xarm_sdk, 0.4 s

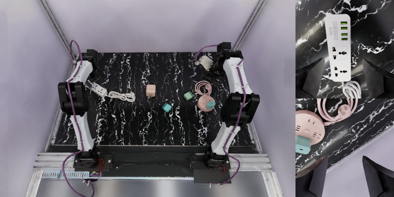R 411 -369 172, 30 -2 -95, 81 -52 27, 65. L 463 357 74, 27 37 -89, 80 -61 -2, 74. Camera -161 1 955, 50 2 -87, 1 -100 -2
right.set_servo_cartesian([411.3, -369.0, 171.6, 164.4, -7.9, 59.6])
right.set_gripper_position(640)
left.set_servo_cartesian([463.3, 357.2, 74.0, -179.0, -27.1, 52.3])
left.set_gripper_position(725)

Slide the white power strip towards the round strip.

right.set_servo_cartesian([411.5, -369.0, 169.0, 164.9, -7.6, 59.7])
right.set_gripper_position(647)
left.set_servo_cartesian([449.6, 355.6, 37.8, -178.8, -26.9, 54.8])
left.set_gripper_position(713)
